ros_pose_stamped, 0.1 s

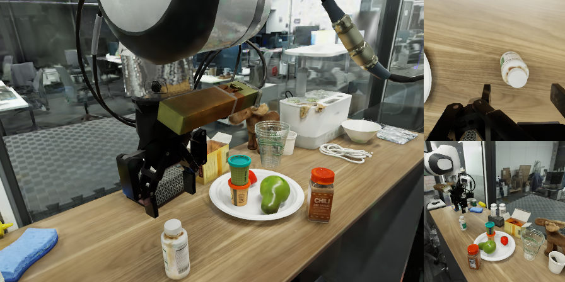R 579 214 138, 1 -1 -100, -3 100 -1, 68. Camera 289 432 376, 63 -68 -37, -74 -67 -4
pose: {position: {x: 0.5788, y: 0.2143, z: 0.1385}, orientation: {x: -0.013, y: 1.000, z: -0.003, w: 0.004}}
gripper: {position: 0.0679}

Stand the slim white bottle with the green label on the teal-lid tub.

pose: {position: {x: 0.5803, y: 0.2180, z: 0.1067}, orientation: {x: -0.015, y: 1.000, z: 0.000, w: 0.001}}
gripper: {position: 0.0678}
